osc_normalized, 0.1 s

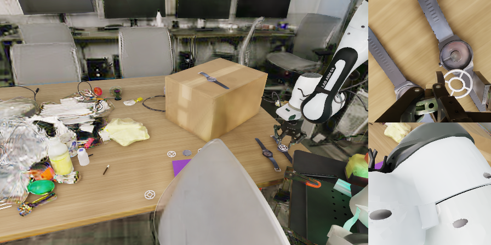R 232 -399 43, 0 0 -100, -100 -7 -1, 36. Camera 309 544 700, 35 -76 -55, -90 -43 3

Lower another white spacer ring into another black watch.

[-0.003, -0.001, -0.002, 0.000, 0.000, 0.000, 1.00]
